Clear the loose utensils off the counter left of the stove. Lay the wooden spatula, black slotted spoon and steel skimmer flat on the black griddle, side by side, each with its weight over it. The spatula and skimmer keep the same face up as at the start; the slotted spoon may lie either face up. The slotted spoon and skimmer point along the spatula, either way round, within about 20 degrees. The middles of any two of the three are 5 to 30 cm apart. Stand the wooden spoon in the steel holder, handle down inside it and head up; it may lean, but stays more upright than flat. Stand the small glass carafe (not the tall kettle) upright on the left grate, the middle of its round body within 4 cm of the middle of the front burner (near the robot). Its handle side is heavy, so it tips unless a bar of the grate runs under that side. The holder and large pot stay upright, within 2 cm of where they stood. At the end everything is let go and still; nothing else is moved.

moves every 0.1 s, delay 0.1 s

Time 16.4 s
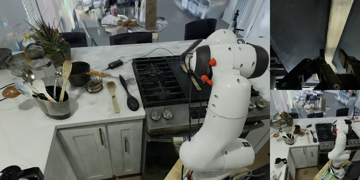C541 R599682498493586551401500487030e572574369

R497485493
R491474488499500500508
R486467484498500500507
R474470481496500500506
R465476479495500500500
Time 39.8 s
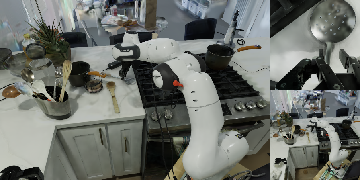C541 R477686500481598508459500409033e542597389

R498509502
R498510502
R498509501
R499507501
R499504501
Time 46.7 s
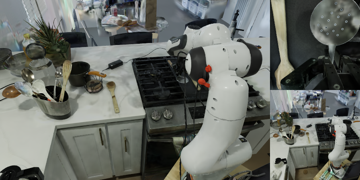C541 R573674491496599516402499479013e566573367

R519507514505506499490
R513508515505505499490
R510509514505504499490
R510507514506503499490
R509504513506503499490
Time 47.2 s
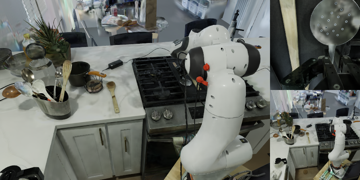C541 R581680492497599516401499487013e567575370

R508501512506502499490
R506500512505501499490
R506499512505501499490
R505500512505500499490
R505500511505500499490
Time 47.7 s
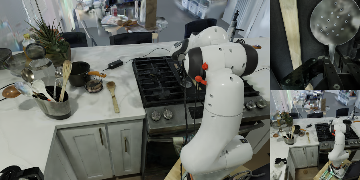C541 R582684493497599517401499489013e567576372

R505499511505500499490
R504498510505500499490
R504498510505500498490
R504498510505500498490
R504498510505500498490
R504498510504500498490
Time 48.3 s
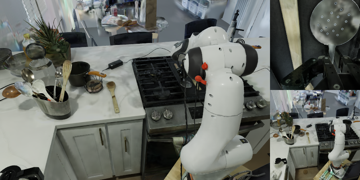C541 R583684493497598518401499489013e567576373

R503498508503500499490
R502498506
R501498504
R501498502
R500498501
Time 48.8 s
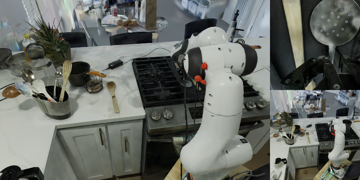C541 R584684495498598521401500489013e567576373

R500498501
R500498501
R500498501
R500498501
R500498501
R500498501
R499498501
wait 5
R499500499500500500520
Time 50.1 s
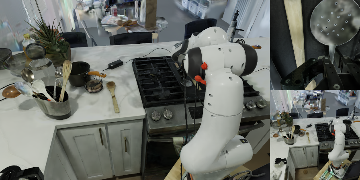C541 R584684496498598521401500489013e567576373

R499500499500500500520
R499500499500500500520
R499500499500500500511
R498491497
R497482496
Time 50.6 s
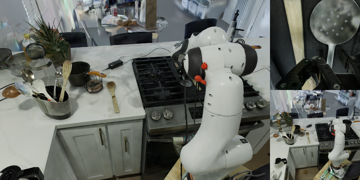C541 R584683496498598521401500489033e567576373

R492471491500499500530
R488462484499498500531
R479463475499496500528
R473467468499495500519
R468479461499494500510
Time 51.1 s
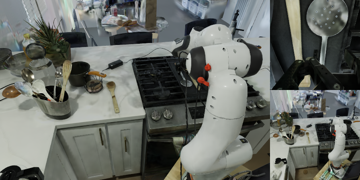C541 R580674495496597522401500485057e568573368

R465490455498493499500
R465497452498493499500
R465499452498493500500
R466498452499492500500
R467497453500492500500
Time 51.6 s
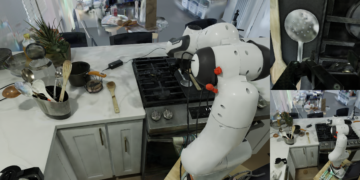C541 R567669483494598520403499474063e568569357

R467497454501492500500
R467497455501492500500
R467498456502491499500
R467498457502491499500
R467498458502492500500
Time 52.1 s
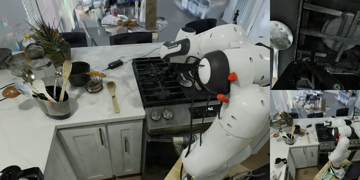C541 R555668471491598518407498464063e569566347

R467498459502492500500
R468498460503492500500
R469498460503492500500
R469498460503492500500
R469498460503492500500
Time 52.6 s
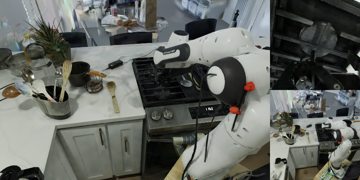C541 R541667459489598517412498453063e571565337

R468499460503492500500
R468499461503492500500
R468499461502492500500
R469499462502492500500
R469499462502492500500
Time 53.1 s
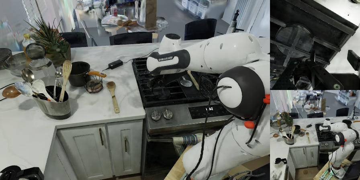C541 R528666446487598516419498442063e573564329

R469499461502493500500
R469499460502493501500
R469499460501493501500
R469498460501493501500
R468498460501493501500
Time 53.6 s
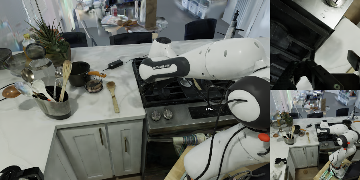C541 R514665433485598515428500431063e576565322

R468499460500493501500
R468499459500493502500
R469499459499493502500
R469499459499493502500
R469499459499493501500
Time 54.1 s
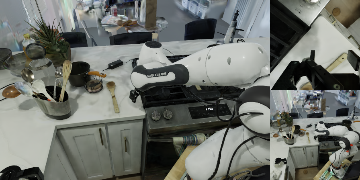C541 R500664421483597514437500423063e578565319

R469499459499492501500
R469499459499492501500
R470499459499493501500
R470499460499493501500
R470499460499493501500
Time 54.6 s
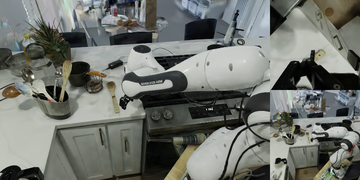C541 R487664408481597513447500415063e579566317

R470498461499493501500
R469497463499493501500
R468496464499493501500
R466496464499493501500
R465497465498493500500
